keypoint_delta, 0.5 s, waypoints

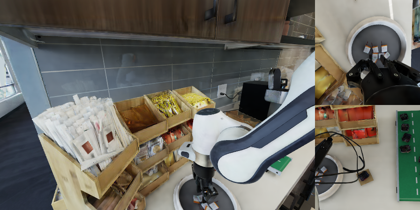R 151 490 352, 1 100 -2, 19 -3 -98, 39. Camera 528, -1 32 95, 100 4 0

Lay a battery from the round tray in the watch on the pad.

R502510499497498509499501501
